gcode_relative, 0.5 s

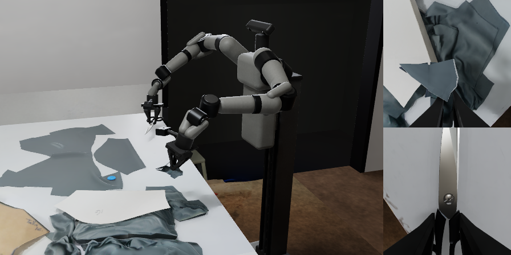R 427 -351 68, 8 17 -98, 86 -51 -2, 27. L 578 386 165, 24 -25 -94, -85 -51 -9, 10. Base. Camera 1039 1674 806, -35 -87 -34, -93 38 0

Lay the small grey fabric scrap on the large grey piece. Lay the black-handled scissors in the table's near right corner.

T1 G91 G1 X-4.4 Y-40.7 Z1.6 A-0.1 B-0.2 C-5.3 S0.0
T2 G91 G1 X26.5 Y-57.8 Z6.2 A-1.4 B-2.0 C0.2 S0.0
